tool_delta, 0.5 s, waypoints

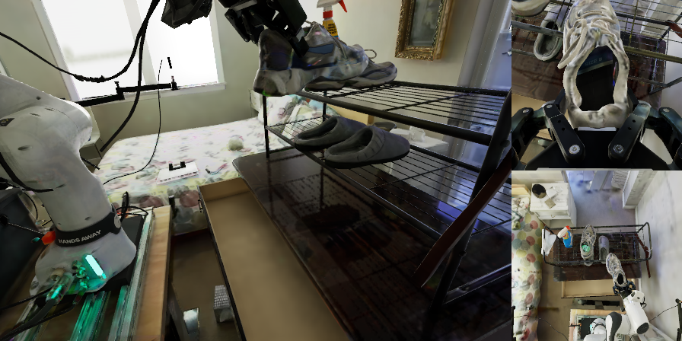R 53 10 465, 55 76 34, 54 -2 -84, 77. Camera 444, -4 44 90, 100 9 0

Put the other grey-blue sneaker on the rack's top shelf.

R649496641484502521460
